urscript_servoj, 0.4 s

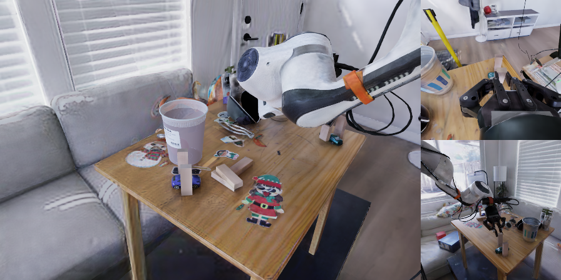R joints 13 8 -9 -115 -45 88 -46, 464 -161 78, -36 -75 -56, -90 43 0, 24. Camera 332 591 434, 48 -70 -52, -82 -57 1
servoj([0.2328, 0.1358, -0.1610, -2.0133, -0.7907, 1.5324, -0.8011])
rq_move(186)

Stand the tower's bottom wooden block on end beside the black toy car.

servoj([0.2320, 0.1434, -0.1667, -2.0294, -0.7921, 1.5521, -0.7896])
rq_move(254)
